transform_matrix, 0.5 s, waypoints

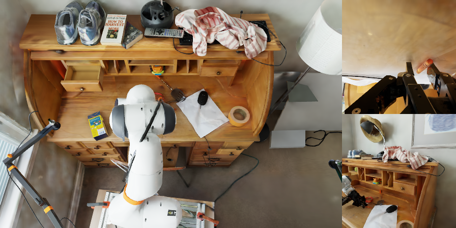R 587 -6 15, 29 -74 -61, 92 38 -3, 28. Camera -31 -91 1218, 45 5 -89, 11 -99 0
matrix: -0.252 0.924 0.286 0.587 0.559 0.381 -0.737 -0.006 -0.790 -0.026 -0.612 0.015; gripper: 0.028

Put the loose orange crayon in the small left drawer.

matrix: -0.243 0.915 0.323 0.594 0.566 0.404 -0.719 -0.005 -0.788 0.008 -0.616 0.011; gripper: 0.000
